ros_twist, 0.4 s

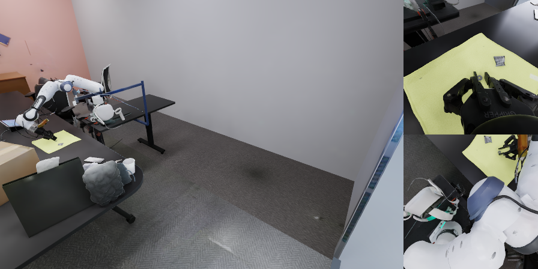R 566 164 5, -56 41 -71, 58 81 1, 27. Camera 995 2443 1024, -67 -57 -47, -65 76 0

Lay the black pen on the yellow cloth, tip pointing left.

twist: {linear: {x: -0.103, y: -0.089, z: 0.104}, angular: {x: -0.02, y: -0.07, z: 0.20}}
gripper: {position: 0.027}
